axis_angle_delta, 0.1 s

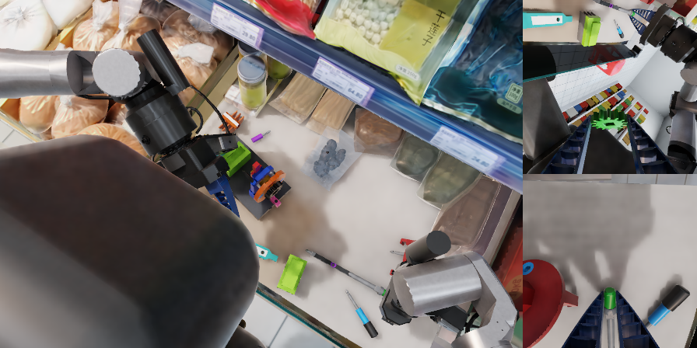R 287 -307 15, 0 -3 -100, -100 -6 0, 14. L 201 16 229, -32 -80 -51, 46 -60 66, 43. Camera 112 -112 886, 28 18 -94, 54 -84 0

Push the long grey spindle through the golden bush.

right position: 0.0 0.0 0.0; rotation: 0.35 0.93 -0.09 0.1; gripper: 0.0
left position: 0.6 0.0 -0.1; rotation: -0.28 -0.85 -0.44 18.0; gripper: 0.0
